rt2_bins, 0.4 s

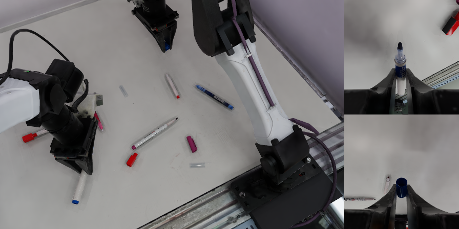R 435 -247 62, -6 -1 -100, 15 -99 0, 15. L 210 60 46, -15 -17 -97, -57 -79 23, 14. Camera -110 6 718, 45 -23 -86, -46 -89 0

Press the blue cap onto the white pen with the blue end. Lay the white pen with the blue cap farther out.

0 106 145 135 124 108 184 255 120 127 132 86 160 128 255
